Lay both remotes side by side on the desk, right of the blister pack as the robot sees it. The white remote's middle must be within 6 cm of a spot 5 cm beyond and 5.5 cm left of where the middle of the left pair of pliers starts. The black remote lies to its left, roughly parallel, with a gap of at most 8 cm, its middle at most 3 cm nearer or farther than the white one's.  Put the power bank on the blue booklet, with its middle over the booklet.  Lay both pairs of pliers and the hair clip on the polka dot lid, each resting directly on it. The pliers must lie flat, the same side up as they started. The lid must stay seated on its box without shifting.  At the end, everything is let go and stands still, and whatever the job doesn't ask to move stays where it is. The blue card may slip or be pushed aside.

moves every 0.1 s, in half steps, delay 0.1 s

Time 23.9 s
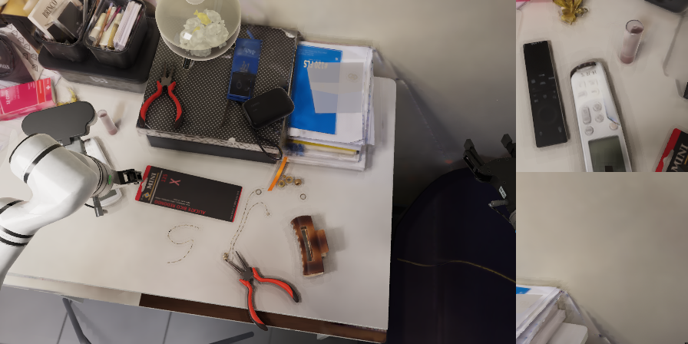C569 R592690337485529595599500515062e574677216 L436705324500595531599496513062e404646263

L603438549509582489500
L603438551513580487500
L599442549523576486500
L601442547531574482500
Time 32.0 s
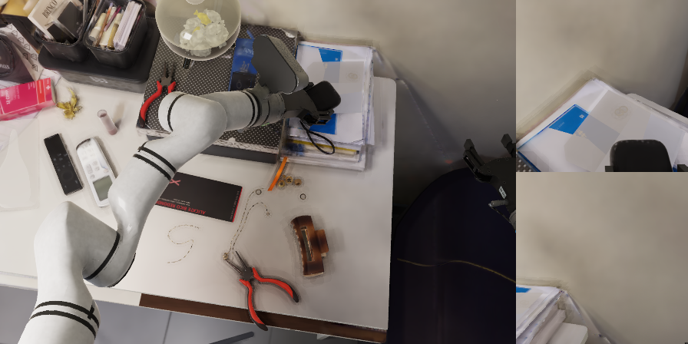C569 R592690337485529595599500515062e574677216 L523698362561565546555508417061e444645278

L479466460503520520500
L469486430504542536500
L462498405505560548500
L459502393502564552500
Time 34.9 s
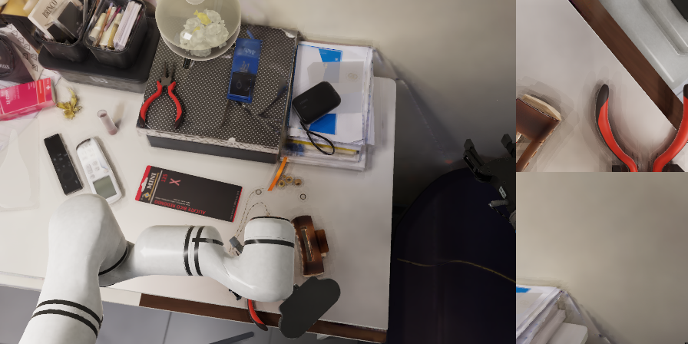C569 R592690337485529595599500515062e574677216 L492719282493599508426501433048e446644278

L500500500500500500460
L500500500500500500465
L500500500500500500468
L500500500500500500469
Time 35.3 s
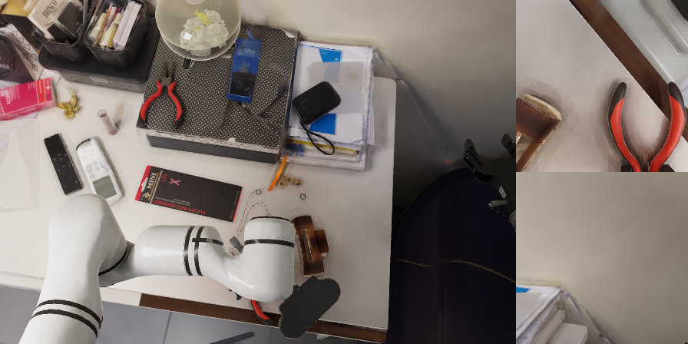C569 R592690337485529595599500515062e574677216 L492719282493599508426501433030e446644278

L500500500500500500471
L500500500500500500471
L500500500500500500471
L501472510
L502446522
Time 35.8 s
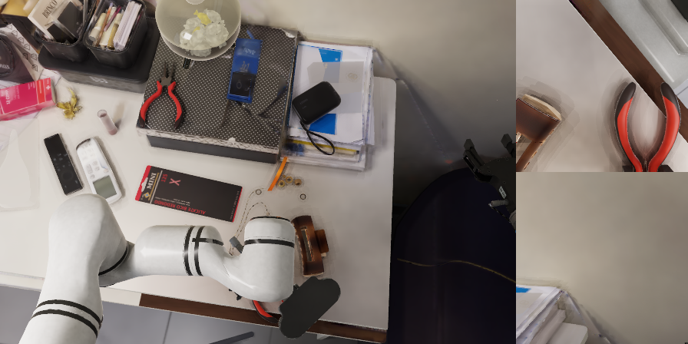C569 R592690337485529595599500515062e574677216 L492719282493599508426500433030e446644279

L503434544
L502434556
L502442554
L501450546
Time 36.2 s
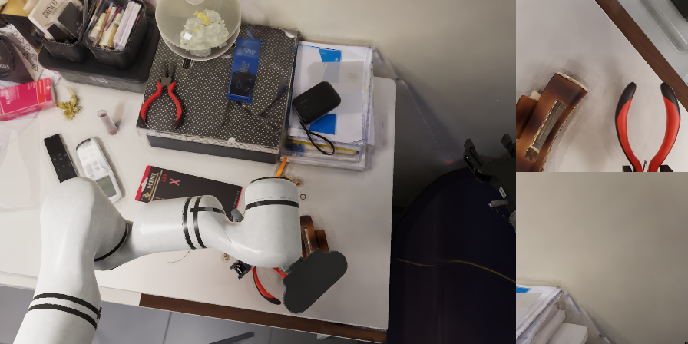C569 R592690337485529595599500515062e574677216 L493705291494599508425500433030e448635282

L500472526e501464510
L499490510e498478506
L500496502
L500496502
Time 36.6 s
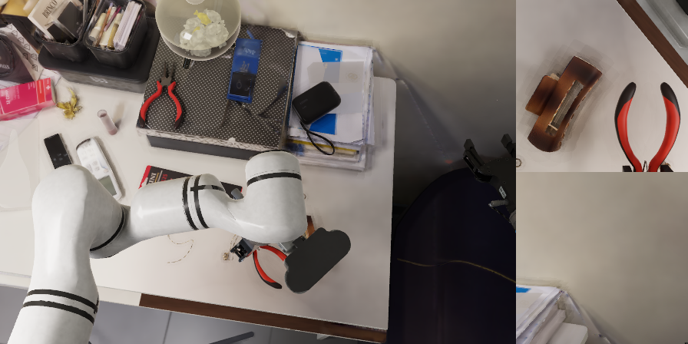C569 R592690337485529595599500515062e574677216 L493702294493599508426500433030e448630283

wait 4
L502488526506516500490
L504476554512532503490
L508464589520542503490
L511456607524552504490
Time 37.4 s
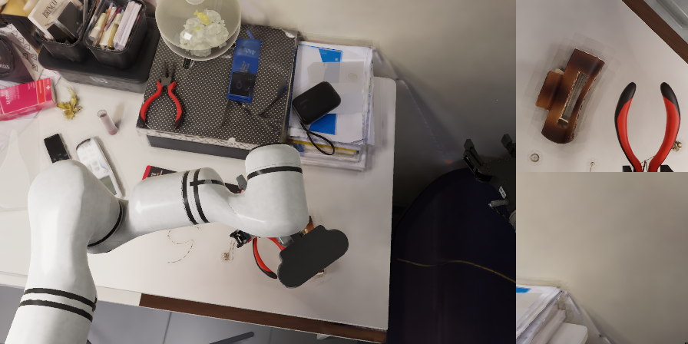C569 R592690337485529595599500515062e574677216 L494698303495598517412503452029e448626284

L510454619524552504490
L508456619522548503490
L508458621522544503490
L510460623520540503490
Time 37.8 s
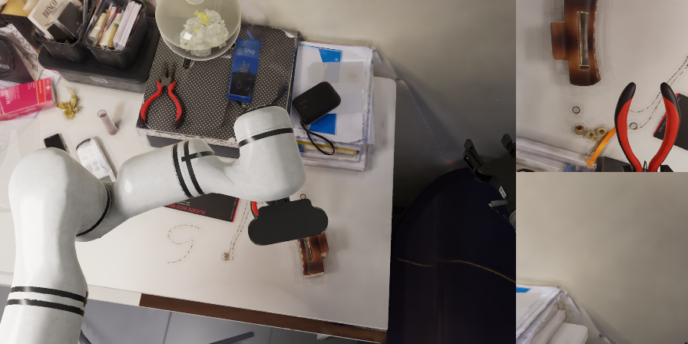C569 R592690337485529595599500515062e574677216 L497689327502594533401505491029e447619285

L510464623518536501490
L508466621516534501490
L507478609514530501490
L510490595512526501490
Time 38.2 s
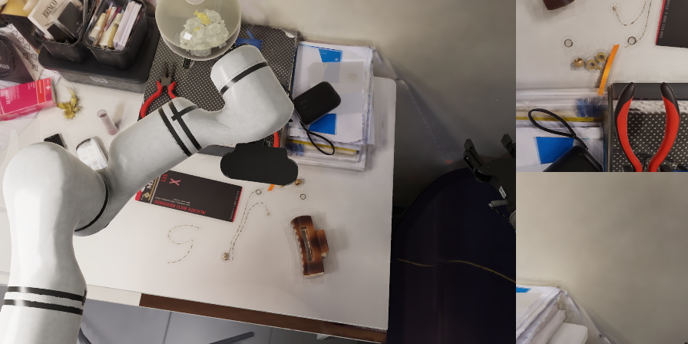C569 R592690337485529595599500515062e574677216 L499683351510590543402502520030e449616285

L510520555506514500490
L506540524
L506542506
L498532506
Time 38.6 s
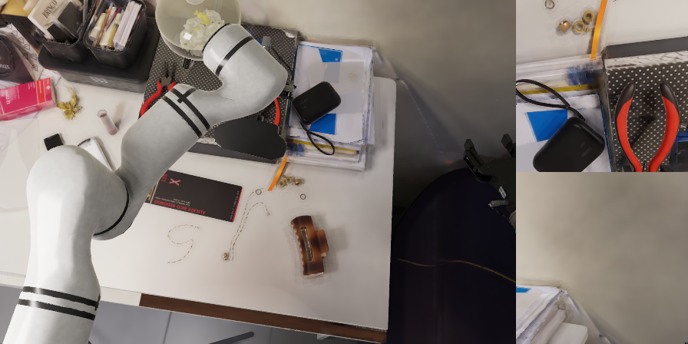C569 R592690337485529595599500515062e574677216 L500688359513589544403501526030e453617284

L500526504
L498526504
L498520502
L496512500
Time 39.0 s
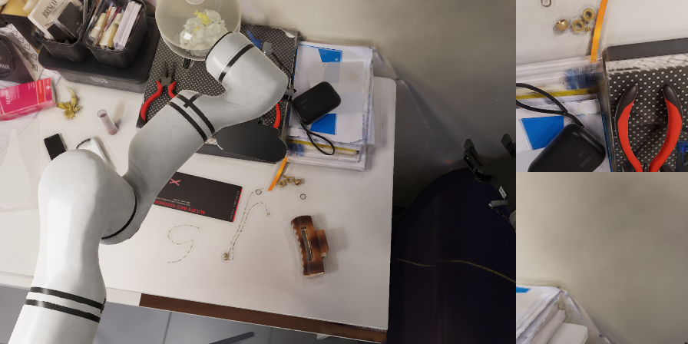C569 R592690337485529595599500515062e574677216 L501691360513589544403501526029e455619284

L496506500
L496506500
L496506498
L496504498
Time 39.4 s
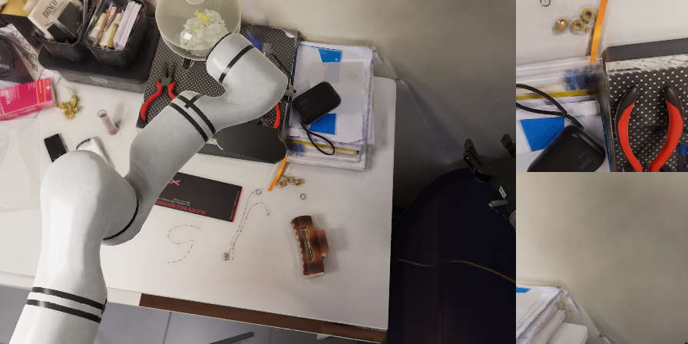C569 R592690337485529595599500515062e574677216 L501692360513589544403501526029e455619284

L496504498
L498504498
hold
hold
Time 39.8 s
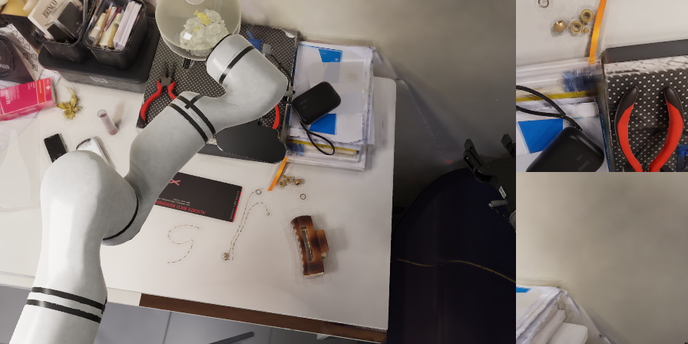C569 R592690337485529595599500515062e574677216 L500692360513589544403501526029e455620284

hold
L500500500500500500516
L500498500500500500516
L500498500500500500514
L502496502
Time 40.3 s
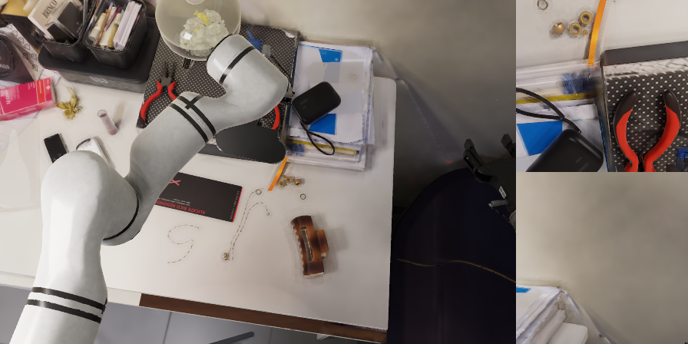C569 R592690337485529595599500515062e574677216 L500692360512589544403501526044e455620284

L502498502
hold
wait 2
R472502472478498497500 L491472491
R444506446457498491500 L479448483
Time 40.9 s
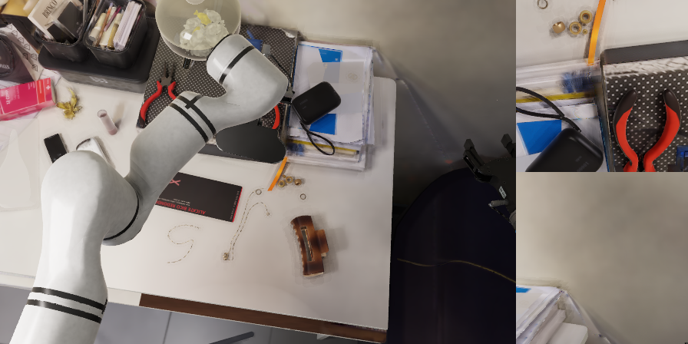C569 R589691335484535592599504515062e576676217 L500691359513589544403501526044e451619284

R419504418437494480500 L422446491502496500500
R405508401423494477500e565454583 L374458499502492500500
R398502403420492474500e554424642 L339466505502488502500
R402502407420490474500 L337464503502488502500
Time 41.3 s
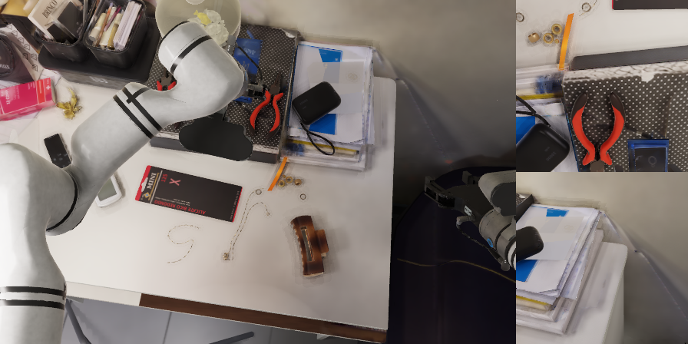C569 R572695318486574566599504516062e581671225 L485682357512589545403501523044e437616284

R393500417439490480500 L338464501502488502500
R385506418457492487500 L336464499502488502500
R375520417482494495500e456492533 L346468497502490502500
R371526421502494500500e470512502 L354470498502490502500e426496461
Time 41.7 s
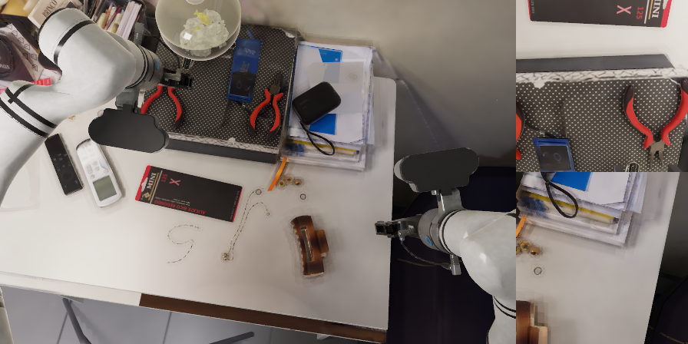C569 R550697300495595531598500518062e576660249 L454675357509588546402500517044e416614279

R381528428508492503500 L386476498500490500500e448500470
R388530434508494503500 L410486496500490502500
R409524450508496503500 L454494497
R430516465506496502500 L482498499
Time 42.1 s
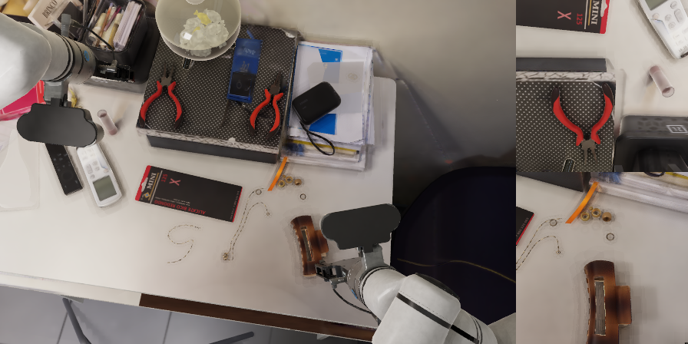C569 R525704284493593535598499521062e567663249 L433671357505588547401499512044e406613274

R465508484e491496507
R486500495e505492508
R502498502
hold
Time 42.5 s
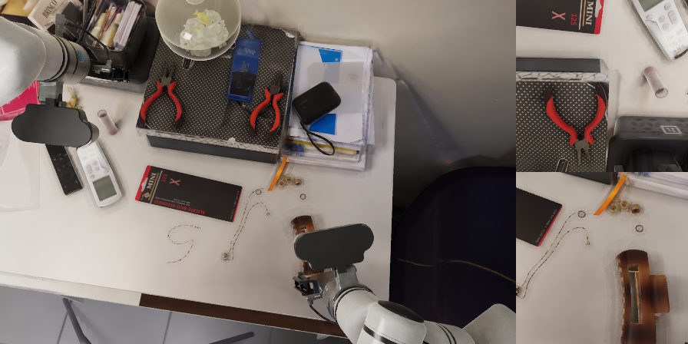C569 R520705282492593536598500521062e565664249 L433671357505588547401499512044e405613273

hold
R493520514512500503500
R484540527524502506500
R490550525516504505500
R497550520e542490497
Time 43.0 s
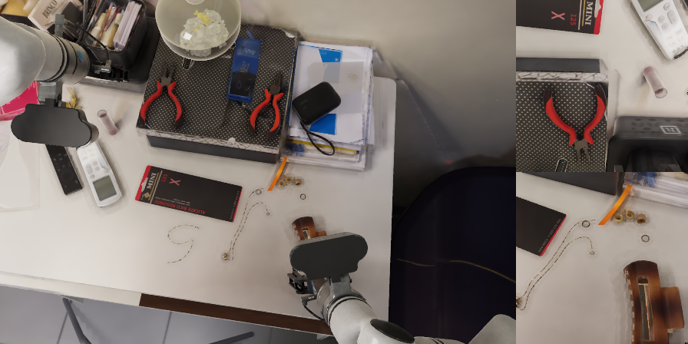C569 R518710285490589545598500521062e568666246 L433671357505588547401499512044e405613273

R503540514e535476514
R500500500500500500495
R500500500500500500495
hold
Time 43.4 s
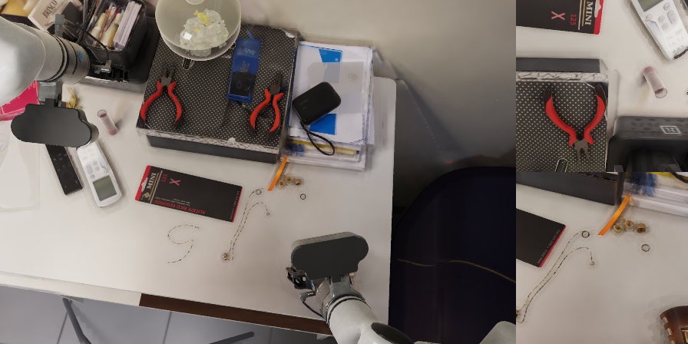C569 R518710288490587548598500520059e569667244 L433671357505588547401499512044e405613273

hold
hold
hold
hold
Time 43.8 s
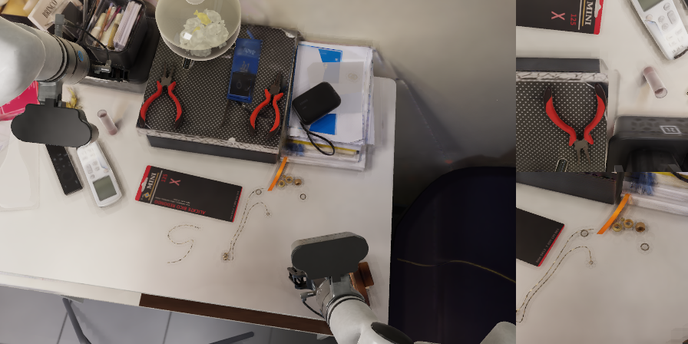C569 R518710288490587548598500520058e569667244 L433671357505588547401499512044e405613273

R504482496494500500500
R511464491486500497500
R524472470457494489500e477446569
R539488453429492483500e484422581
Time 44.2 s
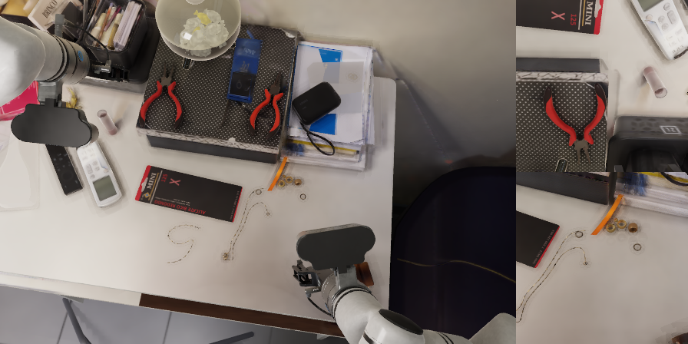C569 R521706284492594534598501520058e568663249 L433671357505588547401499512044e405613273

R566490442455494487500
R581492433490496497500
R578510439496496498500
R563524452492500495500e574490469
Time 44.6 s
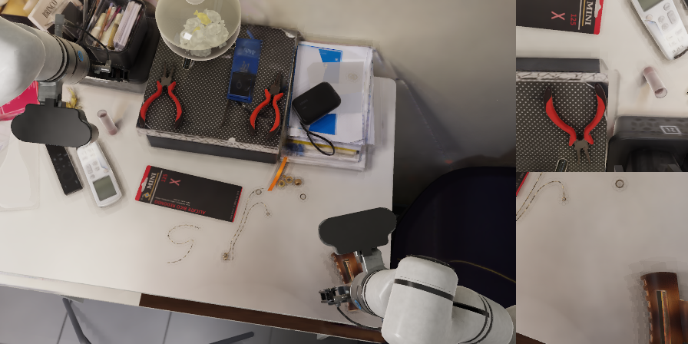C569 R534705273496599515597500524058e575656253 L433671357505588547401499512044e405613273

R532516474494500498500e545488485
R515504493
hold
hold
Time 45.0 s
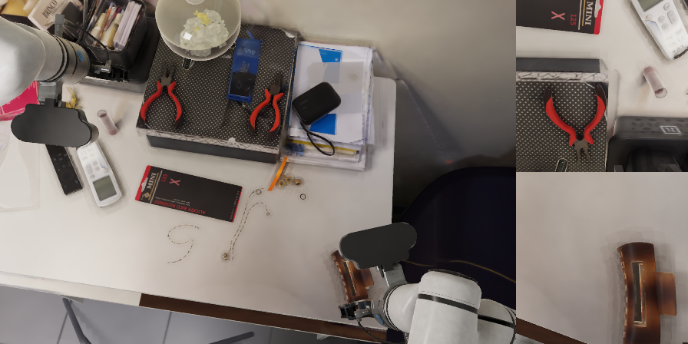C569 R538707270497599513597500524058e582655250 L433671357505588547401499512044e405613273

hold
R496520506502498502500
R489538515506496502500
R493544516512502503500
R495544510516502505500e539504465
R498534504514500505500e538496471
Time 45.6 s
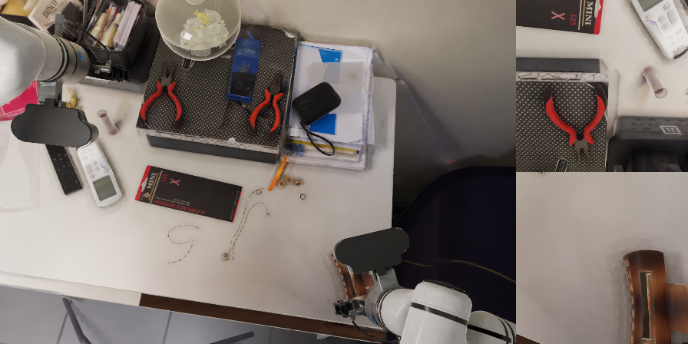C569 R536714272495598519597500525058e584658246 L433671357505588547401499512044e405613273

R505522508512502503500
R502510504506502500500
R502504500
hold
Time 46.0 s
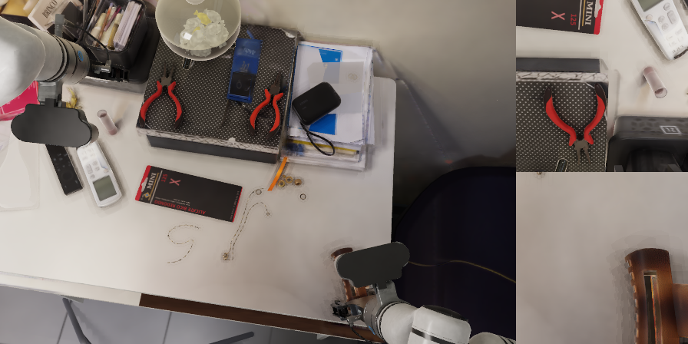C569 R537718273494597525597500525058e589658242 L433671357505588547401499512044e405613273

hold
R500500502500500500460
R500500502500500500460
R500500500500500500460
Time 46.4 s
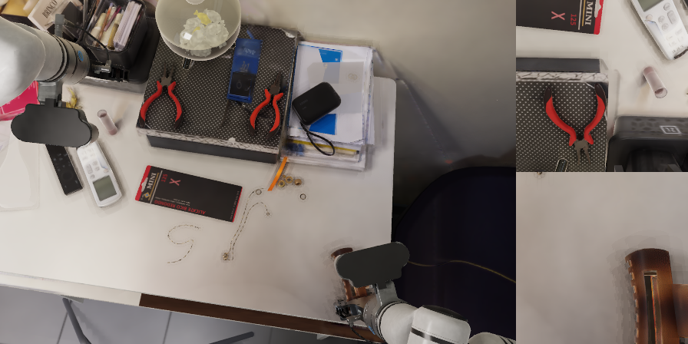C569 R537718273494597525597500525037e589658242 L433671357505588547401499512044e405613273

R500500500500500500463
R500500500500500500463
R500500500500500500463
R487476515
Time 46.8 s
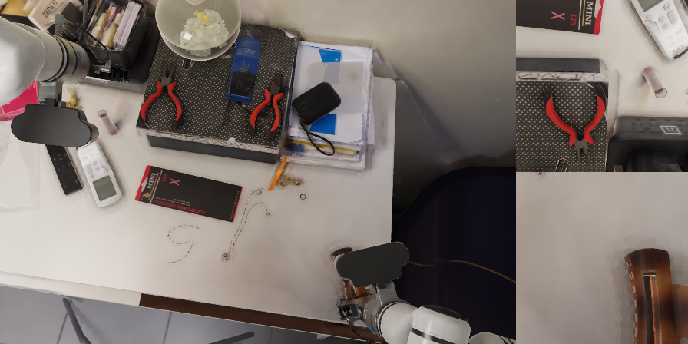C569 R537718273494597525597500525037e587657244 L433671357505588547401499512044e405613273

R474454530
R461444543
R457444545
R459450541e470442560
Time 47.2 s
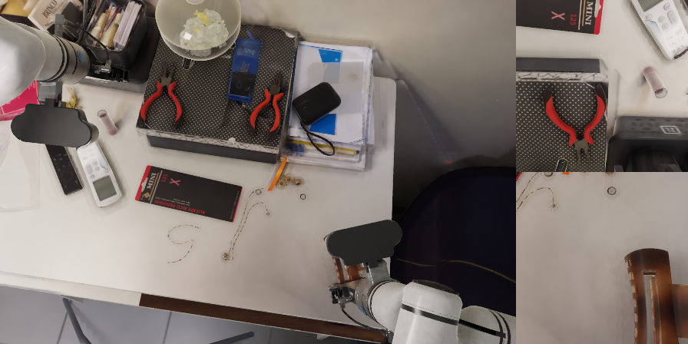C569 R532709280494597525597500524037e583653251 L433671357505588547401499512044e405613273

R465458536e480440551
R486476525
R495492510
hold
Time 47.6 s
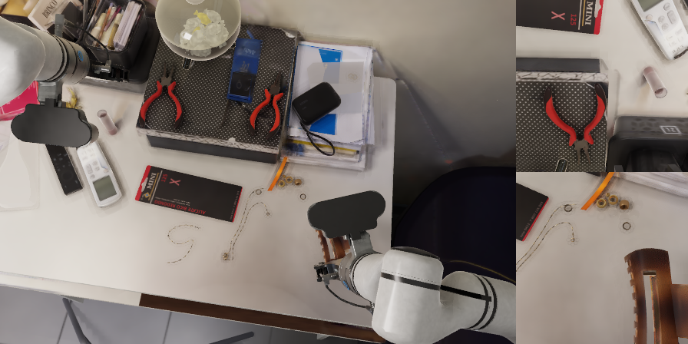C569 R526703285494597525597500525037e577645260 L433671357505588547401499512044e405613273

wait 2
R480490523502498502490
R461478547506494502490
R435468574512492505490
R420462589514490507490
